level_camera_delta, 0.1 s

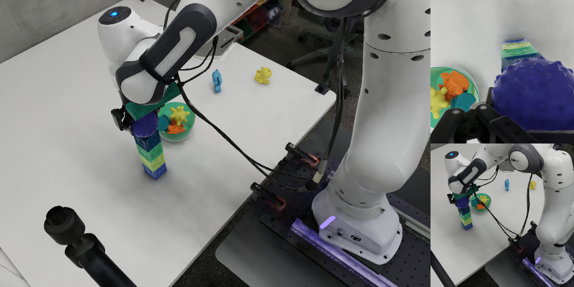R -200 714 610, 0 100 1, -76 1 -65, 76. Camera 955, 0 79 61, 100 0 0

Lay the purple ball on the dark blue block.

R499499503499498500460
